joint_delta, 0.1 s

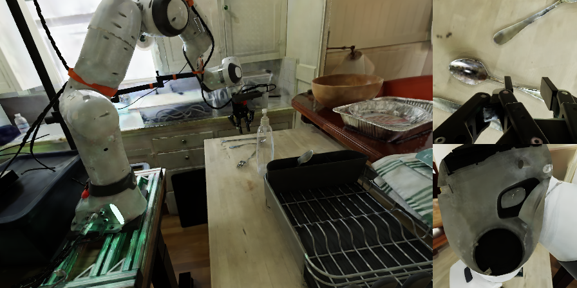R joints 34 35 10 -102 -27 128 -44, 493 391 95, 10 -26 -96, -97 -26 -3, 35. Camera 288 -562 514, 5 90 -44, 99 -11 -10

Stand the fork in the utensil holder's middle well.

R489519490539562450572501
